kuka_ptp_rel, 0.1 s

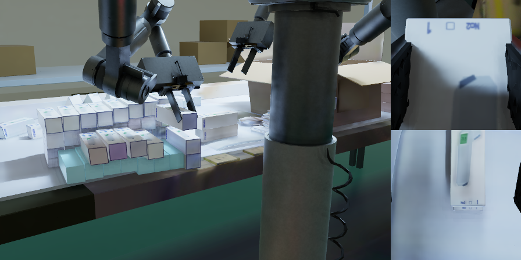R joints 148 -75 -101 -81 63 124 -54, 474 -213 238, -2 50 -86, 100 2 -1, 64. L joints -122 -101 142 -90 -66 130 96, 271 131 151, -63 3 -78, 4 100 0, 37. Camera -590 691 370, 80 -55 -24, -56 -83 0

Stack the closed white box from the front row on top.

R: PTP_REL {A1 0.62, A2 0.33, A3 1.03, A4 -0.41, A5 1.09, A6 1.40, A7 0.58}
R: GRIP(63.9)
L: PTP_REL {A1 -2.02, A2 0.00, A3 0.38, A4 0.70, A5 -1.50, A6 -2.28, A7 -2.98}
L: GRIP(34.6)
